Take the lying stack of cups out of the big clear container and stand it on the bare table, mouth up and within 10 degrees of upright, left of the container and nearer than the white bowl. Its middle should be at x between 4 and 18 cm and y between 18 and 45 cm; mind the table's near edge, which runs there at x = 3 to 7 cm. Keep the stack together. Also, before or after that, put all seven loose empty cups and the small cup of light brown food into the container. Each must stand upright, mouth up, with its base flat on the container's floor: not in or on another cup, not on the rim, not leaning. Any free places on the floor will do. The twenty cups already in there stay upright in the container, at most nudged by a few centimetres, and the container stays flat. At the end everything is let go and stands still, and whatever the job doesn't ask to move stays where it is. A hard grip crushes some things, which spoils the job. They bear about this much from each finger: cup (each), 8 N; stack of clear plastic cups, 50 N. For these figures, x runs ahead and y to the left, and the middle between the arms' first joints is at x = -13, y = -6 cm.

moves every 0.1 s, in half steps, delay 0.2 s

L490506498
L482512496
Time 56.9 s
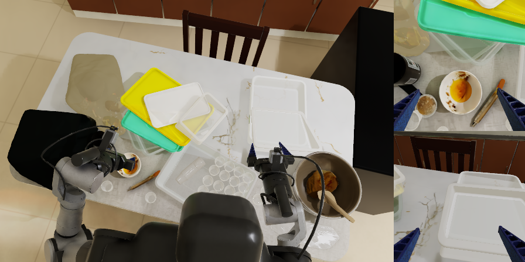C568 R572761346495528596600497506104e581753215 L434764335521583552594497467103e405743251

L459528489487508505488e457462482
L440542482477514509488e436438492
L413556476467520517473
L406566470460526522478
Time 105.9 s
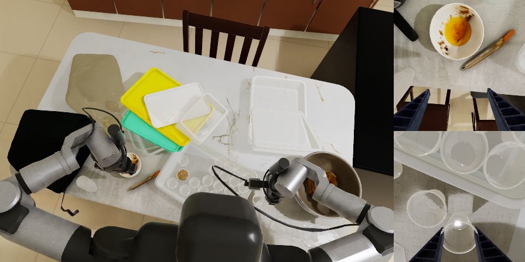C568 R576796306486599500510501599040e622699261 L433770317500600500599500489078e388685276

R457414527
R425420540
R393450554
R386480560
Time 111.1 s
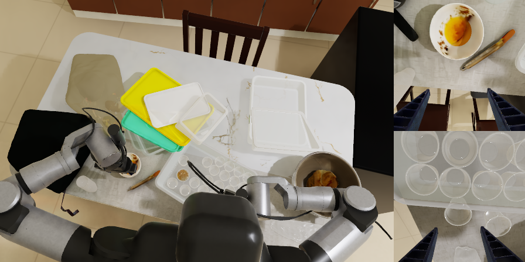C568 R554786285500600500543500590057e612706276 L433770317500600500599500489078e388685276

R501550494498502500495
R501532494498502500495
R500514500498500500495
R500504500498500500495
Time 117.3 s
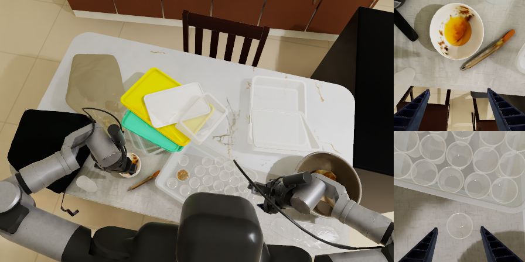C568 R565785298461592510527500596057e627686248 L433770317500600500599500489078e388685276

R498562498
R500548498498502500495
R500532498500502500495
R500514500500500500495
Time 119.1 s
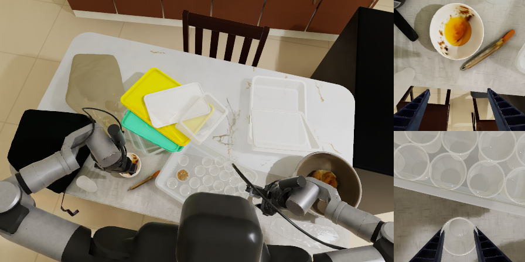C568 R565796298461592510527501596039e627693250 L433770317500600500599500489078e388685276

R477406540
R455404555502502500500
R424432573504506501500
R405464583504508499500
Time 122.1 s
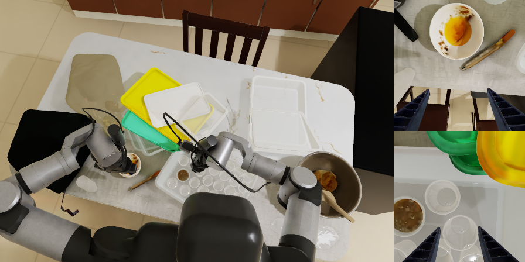C568 R503793337464592516543501590050e580718293 L433770317500600500599500489078e388685276

R541404427495498487516
R547420418495498487521
R545434420496498489513e532474493
R537450435498498491508e527482492
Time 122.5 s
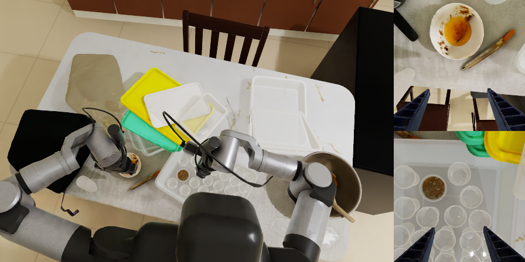C568 R510774326471595513544501590068e587709295 L433770317500600500599500489078e388685276

R526462447497498495500
R518474467
R511482480
R506490491
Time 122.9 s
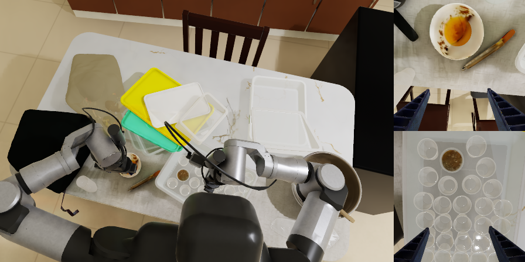C568 R517765313477597510543501590079e592704293 L433770317500600500599500489078e388685276

R502496498e504488501
Re502488500
hold
hold
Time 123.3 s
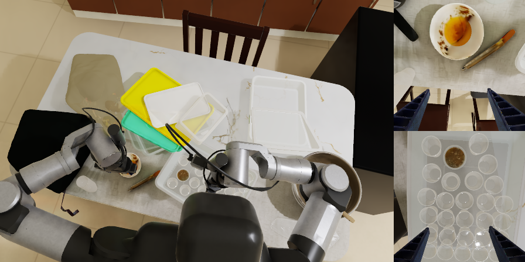C568 R518763312476597510543501590079e593703293 L433770317500600500599500489078e388685276

hold
hold
hold
hold
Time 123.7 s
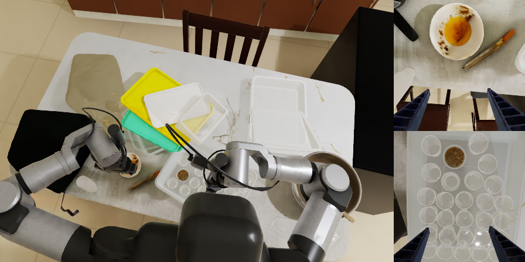C568 R519763312477597510543501590079e593702293 L433770317500600500599500489078e388685276

hold
hold
hold
hold
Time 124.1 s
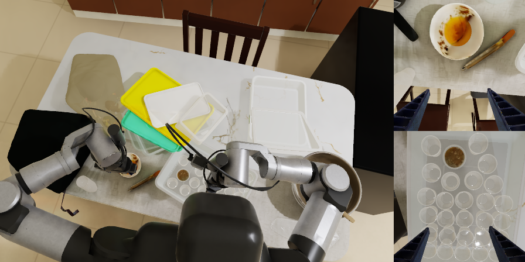C568 R519763312476597510543501590079e594702293 L433770317500600500599500489078e388685276

hold
hold
hold
hold
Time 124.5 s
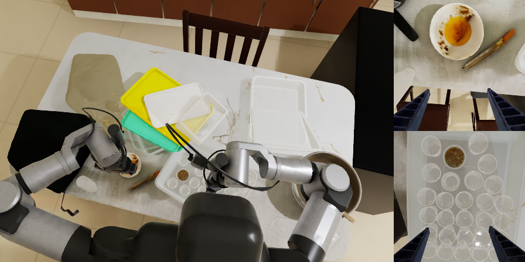C568 R519763312476597510543501590079e594702293 L433770317500600500599500489078e388685276

done
